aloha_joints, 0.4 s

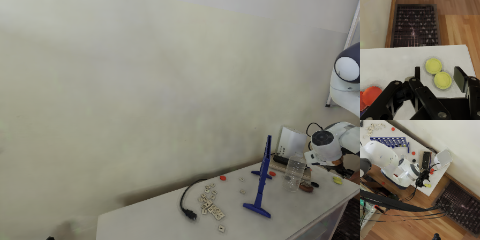R joints -10 57 -33 -108 -99 166 -15, 418 -460 49, 0 -70 -71, -100 0 1, 55. Camera 115 542 539, 89 -34 -30, -36 -93 1
[-0.168, 0.997, -0.575, -1.890, -1.727, 2.890, -0.265, 0.63]

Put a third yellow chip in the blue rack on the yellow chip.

[-0.196, 1.033, -0.570, -1.848, -1.742, 2.898, -0.253, 0.62]
